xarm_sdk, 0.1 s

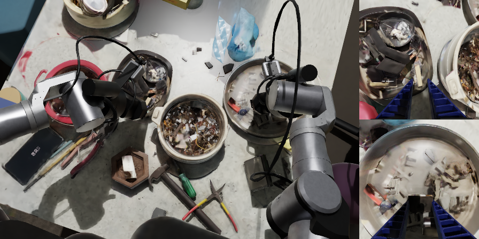R 554 -113 25, 29 18 -94, 52 -85 0, 43. L 422 212 55, 40 -31 -86, -27 -94 21, 29. Camera 141 4 1126, 25 9 -96, 34 -94 0
right.set_servo_cartesian([554.2, -112.8, 25.4, -180.0, -20.0, 31.3])
right.set_gripper_position(352)
left.set_servo_cartesian([422.0, 212.2, 54.5, 166.5, -27.5, -9.8])
left.set_gripper_position(237)

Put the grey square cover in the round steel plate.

right.set_servo_cartesian([554.9, -112.0, 25.7, -179.9, -19.9, 31.3])
right.set_gripper_position(265)
left.set_servo_cartesian([423.4, 212.5, 50.3, 166.5, -27.5, -9.8])
left.set_gripper_position(240)
